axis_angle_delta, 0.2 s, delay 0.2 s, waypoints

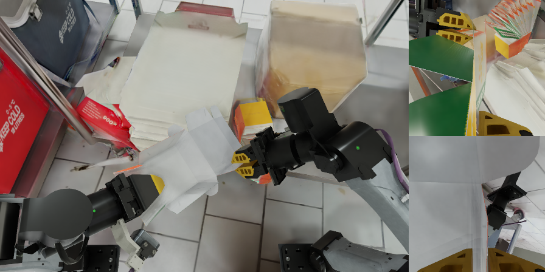R 174 -88 303, 3 74 -67, -81 -37 -46, 6. L 104 65 389, 50 -73 -47, -2 53 -85, 2. Camera -34 -18 875, 43 0 -90, -1 -100 0

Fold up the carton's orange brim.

right rotation: -0.84 0.49 -0.23 0.5; gripper: 0.5
left position: 0.2 0.1 0.0; gripper: 0.0
